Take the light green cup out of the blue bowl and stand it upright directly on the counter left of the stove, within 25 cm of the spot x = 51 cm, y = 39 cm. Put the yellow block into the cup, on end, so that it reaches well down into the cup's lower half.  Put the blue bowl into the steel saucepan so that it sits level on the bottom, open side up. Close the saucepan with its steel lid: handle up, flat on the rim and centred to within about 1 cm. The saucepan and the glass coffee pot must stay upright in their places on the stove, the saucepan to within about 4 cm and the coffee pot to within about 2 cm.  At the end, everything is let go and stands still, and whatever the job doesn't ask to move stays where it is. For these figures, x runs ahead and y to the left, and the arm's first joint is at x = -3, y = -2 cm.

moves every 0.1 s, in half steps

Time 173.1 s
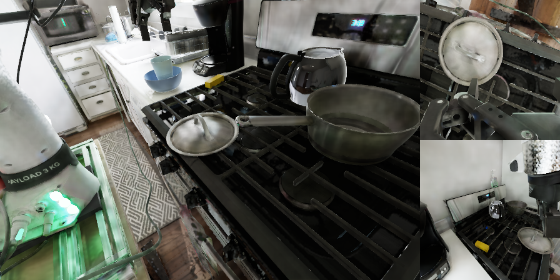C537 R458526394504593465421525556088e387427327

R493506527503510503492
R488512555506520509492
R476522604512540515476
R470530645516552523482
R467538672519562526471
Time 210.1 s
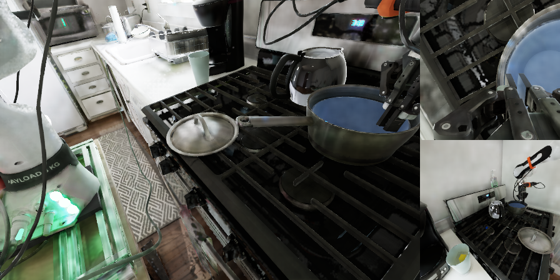C537 R564558324474596493491505599011e466461327

R501482496
R499458496
R499422496
R498394499
R492396500
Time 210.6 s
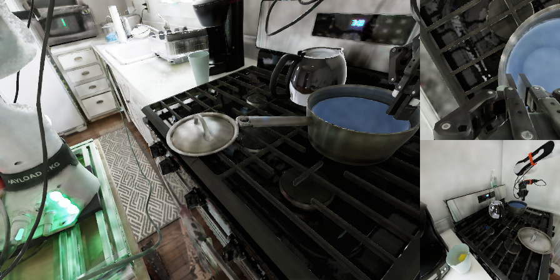C537 R565550324476597492492506599011e465459327

R490412501
R490446503
R491472505
R491488505502498506500
R491492505502498506500
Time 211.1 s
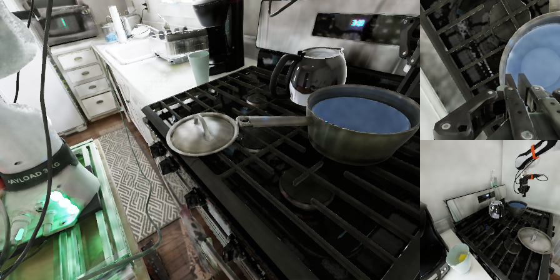C537 R565542323477597492492506600011e463457327

R493492504502498506500
R495492505
R501494504
R502498501
R504502499
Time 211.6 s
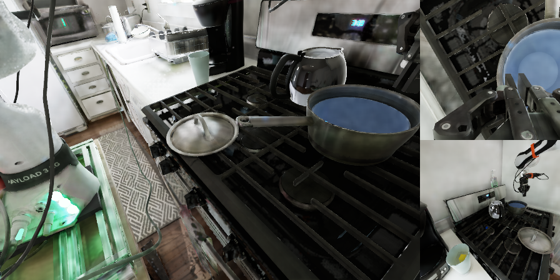C537 R564540324475596492492506599011e463457327

R504506499
R504506499
R502504499
hold
hold
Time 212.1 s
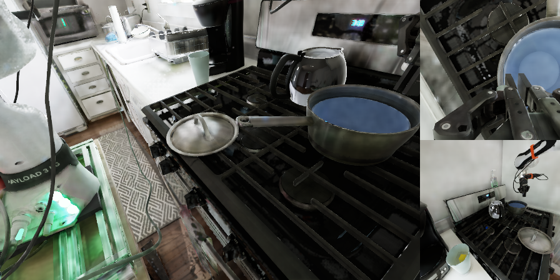C537 R564541324475596493491505599011e463457327

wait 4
R473500514502510499500
R448502529503520497500
R401504549507538494510
R364502565506552490510
R333500574505560486515
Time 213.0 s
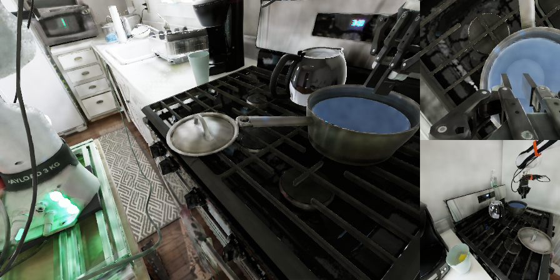C537 R556543332475597502508500600022e456450328

R311500575502564485508
R295506578500566485513
R282518575497568488506
R277530572495570489506
R285530570492570486500
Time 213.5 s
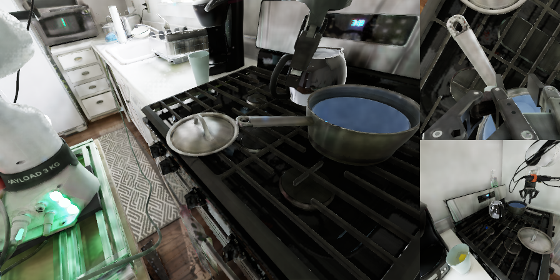C537 R527543348483598512546497589036e427432331

R294526567487572483500
R302522563482572480500
R306522558476574480505
R311524553474574480505
R341538539476564480500
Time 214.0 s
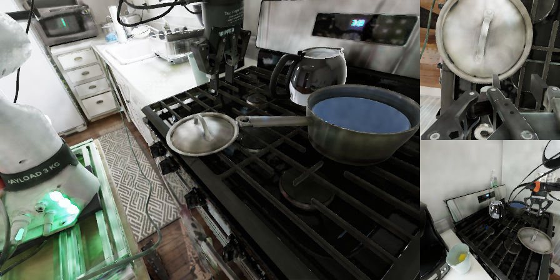C537 R494547363492599507578502562042e397427334

R371550522478554481500
R421560500485536483500
R460566488491522488500
R485550483495514491500
R494534485496510493500
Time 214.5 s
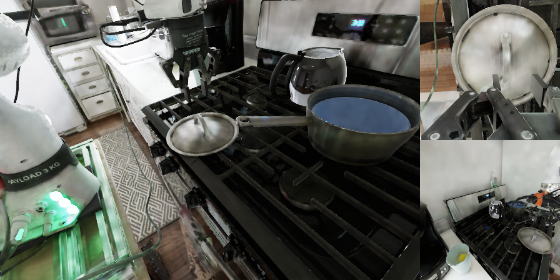C537 R481555366497600501588502548042e384428335

R497520490496508493500
R500514494497506495500
R500512494497504495500
R500512494497504495500
R498512494497504495500
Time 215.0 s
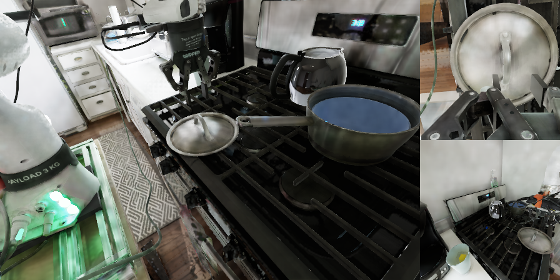C537 R481556366499600501588500547042e384428336

R498510492
R500504494
R500500494
R501496498
R501496498
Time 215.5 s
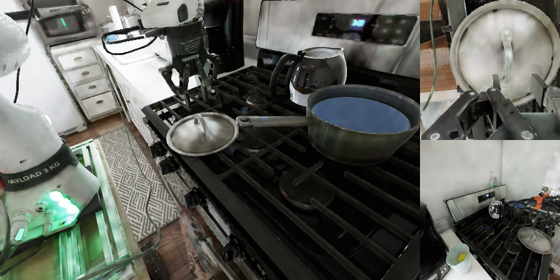C537 R481558365500600500589500545042e384428336

hold
hold
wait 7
R498526501
R496550501501496502500
R499568502
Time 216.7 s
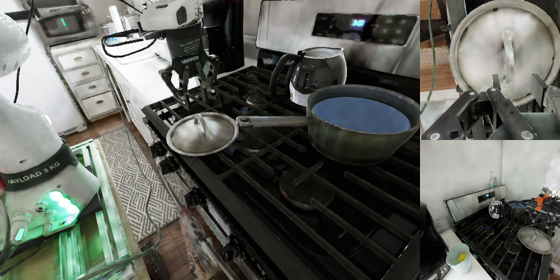C537 R480560364501600500589499546042e385428337

R501578504
R503578505
R505574505
R505554505
R505534505
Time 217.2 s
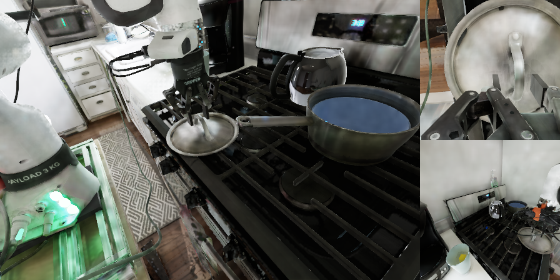C537 R480570364500600500588500547042e395427338

R508520506
R508510506
R508508506500500500460
R508506506500500500460
R507506504500500500461
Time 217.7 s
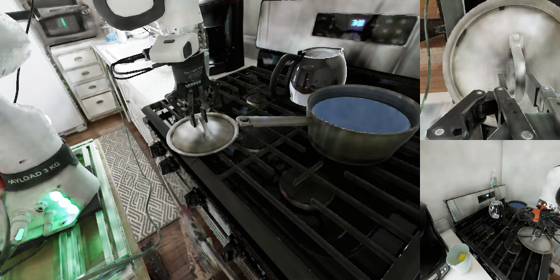C537 R480572364500600500588500547025e397427338

R507506504500500500471
R505504505500500500481
R501504502501500502488
R499504502501502502489
R498504501501502502489
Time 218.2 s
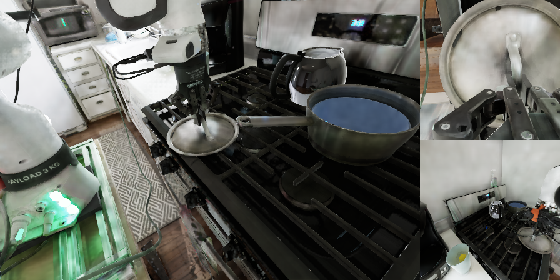C537 R481572365501600500588499547012e399427338

R498504501
R498504501
R498504501
R496504499
R496504499
R496504499
R496504499
R496504499
R496504499
R495476503
R492448508
R490396517
R488348524
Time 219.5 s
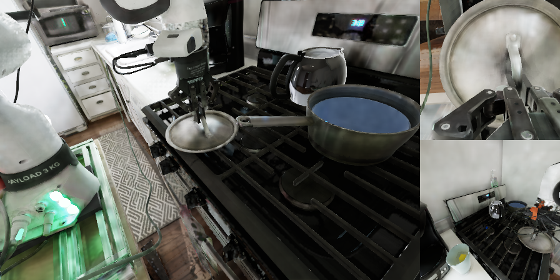C537 R481568366498600499588502547012e396427338

R506310521501492496490
R516294514503486495490
R551314490503472497490
R580340466502460499490
R610374446503450503490
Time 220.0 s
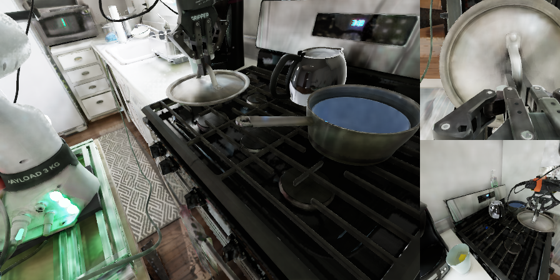C537 R490538366501600498582500557012e383429335

R628400437502444508490
R642420435503440512490
R651432439502436514490
R659448445504432514490
R665460450504430514490
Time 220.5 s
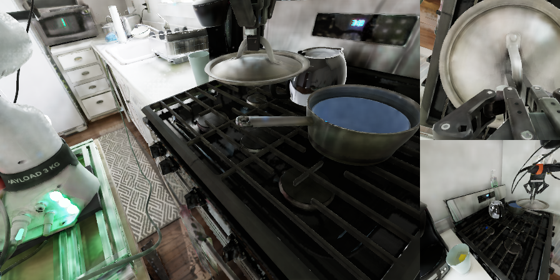C537 R517527353499600498556502583012e404427334

R666482455504426515490
R667498459506424515490
R667518466507422517490
R665532468509422516490
R647538475506430515490
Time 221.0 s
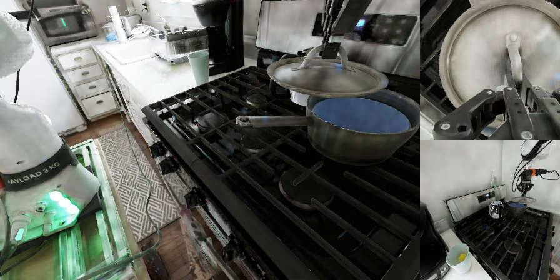C537 R546533345491600499515502599012e435435332

R629538480506440513490
R590538488504458507490
R559534497503472505490
R529518500501482504490
R515502502500486500490
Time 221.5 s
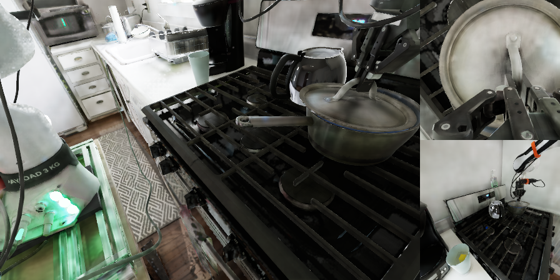C537 R560548342486599500496500600012e454448331

R509480504499490498490
R505472503499490498490
R505472503499492498490
R505472503499492498490
R505472503499492498490
R505472503499492498490
R505472503499492498490
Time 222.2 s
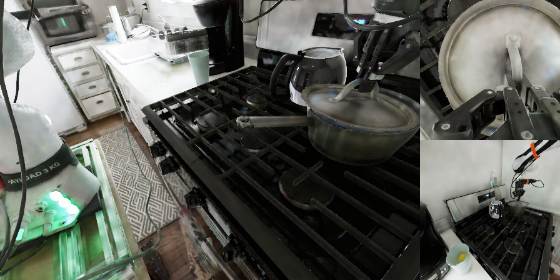C537 R561548342487599500494500600012e455449331

R501476502
R494484500
R489490497
R489494497
R491496496
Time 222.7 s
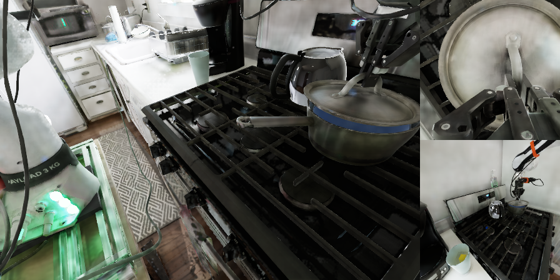C537 R562546343487599499491500600012e455448331

R491496498
R494496500
R494498502
R494500502
R494502502
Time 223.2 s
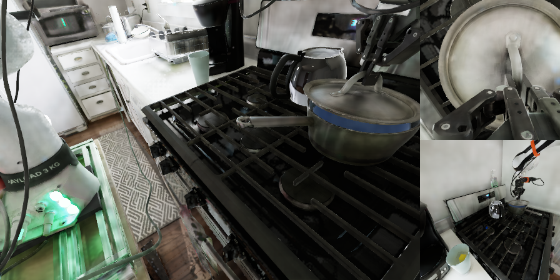C537 R561545342487599499492500600012e455448331

R496502501
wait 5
R509504502
R518506504
R524508504
R530510504
R536512505
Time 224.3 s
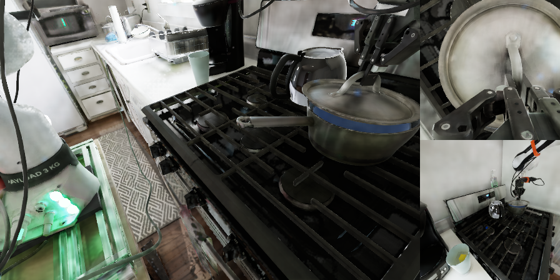C537 R561545342487599499491500600012e455448332

R539512506
R535516505501500498490
R528518503501500496490
R521518503502500491490
R521518503501500487490
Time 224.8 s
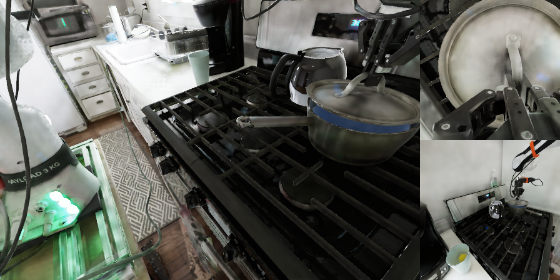C537 R564546343489599499491500600012e455449332

R515520502502500485490
R506518500502502485490
R499514498502502483490
R496512499502502483490
R498510499503502487490
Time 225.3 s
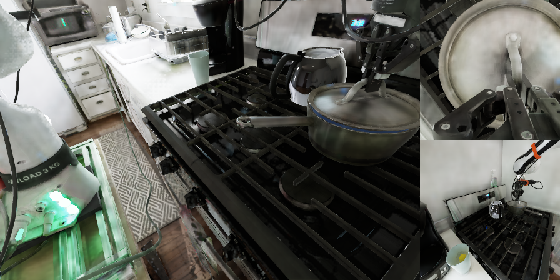C537 R564549343497600499491500600012e453446332

R500508500502502491490
R500506500500502494521
R502504499501502496521
R504504501501502498520
R504506501501502498511
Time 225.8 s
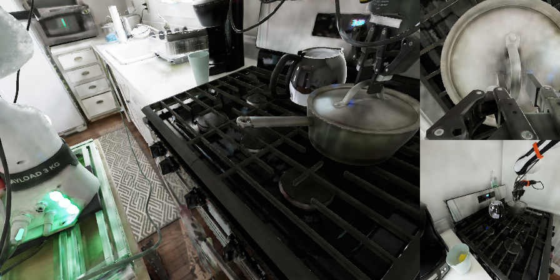C537 R564549343499600500491500600031e451445332

R504480501501502498519
R504452499502502499517
R502408499502502499540
R500374500501502502533
R496380501501502504536
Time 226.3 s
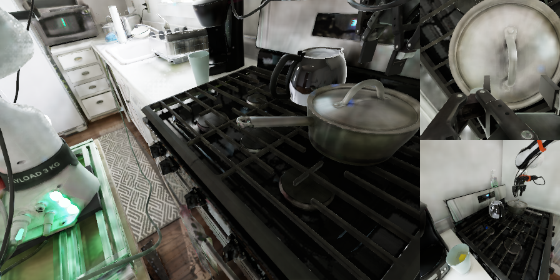C537 R565537343502600499491501600066e448442331

R495400503501500504527
R497444505502500506518
R497478505502500508509
R500500506502500508500
R502506506502500508500
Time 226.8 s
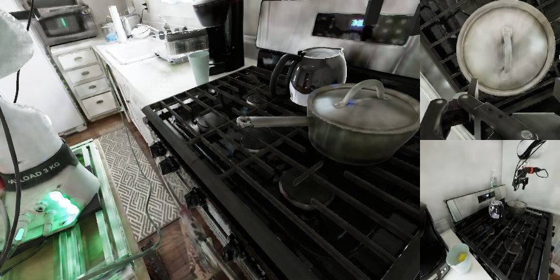C537 R564526342503600499492501600088e444440332

R502506506502500506500
R502506506502500506500
R505504505
R507502504
R507502504
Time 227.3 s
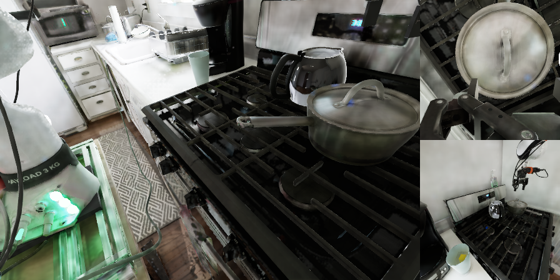C537 R564527343501600500492501600088e445441332

R505500503
R503500503
hold
hold
hold
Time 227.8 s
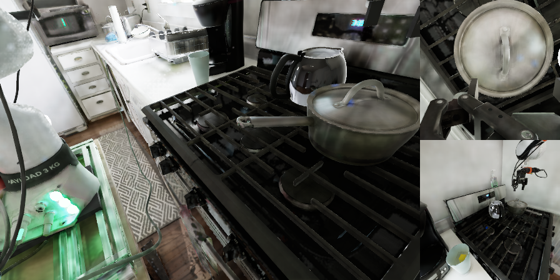C537 R565527343500600500492500600088e447441332

hold
hold
hold
hold
hold
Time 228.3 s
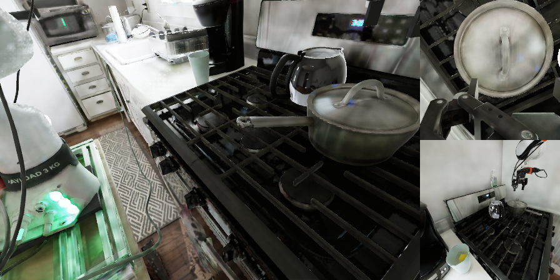C537 R565527343500600500492500600088e447441332

hold
hold
hold
hold
hold
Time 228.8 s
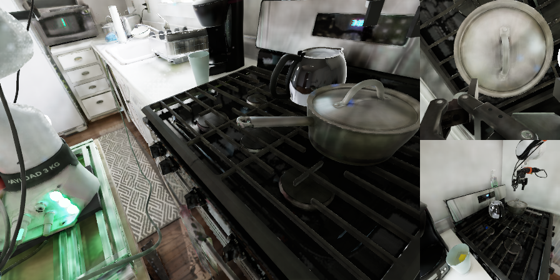C537 R565527343500600500492500600088e447441332

done
